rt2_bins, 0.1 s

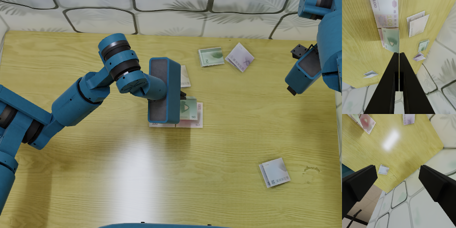R 438 -279 287, -1 1 -100, 70 -71 -2, 68. L 429 -5 165, 23 -32 -92, 97 1 24, 1. Camera 66 5 1229, 28 1 -96, 4 -100 0

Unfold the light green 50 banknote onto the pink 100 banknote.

0 128 128 128 128 128 128 10 128 128 128 128 129 127 255
